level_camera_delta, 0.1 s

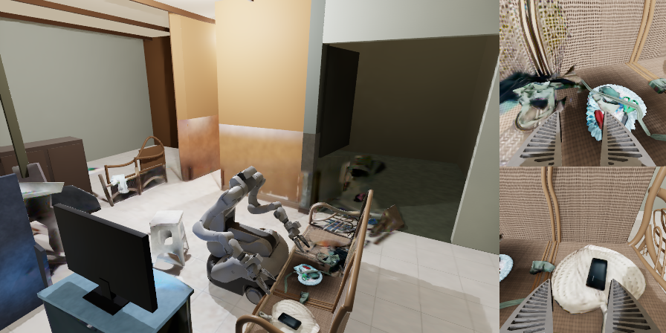R 131 1178 1321, 73 62 -30, -38 0 -92, 98. L 429 1234 1783, 56 64 -53, -68 -1 -73, 74. Camera 1359, 0 30 95, 100 0 0

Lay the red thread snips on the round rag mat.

R500500500500500500502 L496472546500511498521
